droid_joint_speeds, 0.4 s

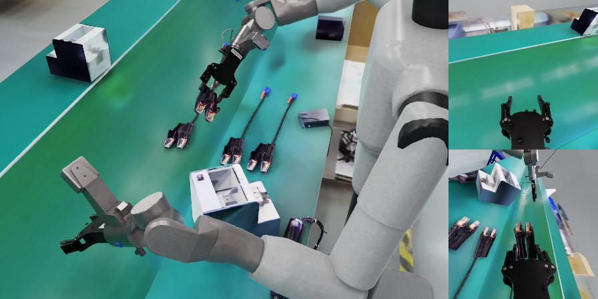R joints 72 67 -92 -90 25 -32 34, 460 -148 166, 26 86 -45, 77 10 63, 50. L joints -14 20 -11 -96 8 52 -41, 575 338 114, 79 -22 -57, -27 -96 0, 70. Camera 136 787 797, 23 -73 -64, -96 -29 0

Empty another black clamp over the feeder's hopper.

[0.00, -0.22, -0.06, 0.49, 0.63, 0.26, 0.64, 0.87, 0.00, 0.00, 0.00, 0.00, 0.00, 0.00, 0.00, 0.00]
